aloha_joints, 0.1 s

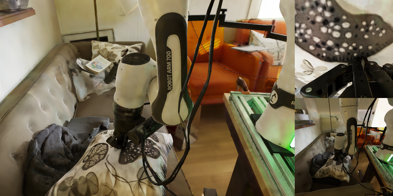R joints 13 45 -14 -139 -11 194 48, 478 -16 246, 19 -10 -98, 53 85 2, 6. Camera 331 483 736, 10 -86 -49, -99 -11 0
[0.233, 0.778, -0.238, -2.429, -0.197, 3.389, 0.843, 0.07]

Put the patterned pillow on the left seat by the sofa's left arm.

[0.256, 0.805, -0.248, -2.423, -0.174, 3.400, 0.854, 0.00]
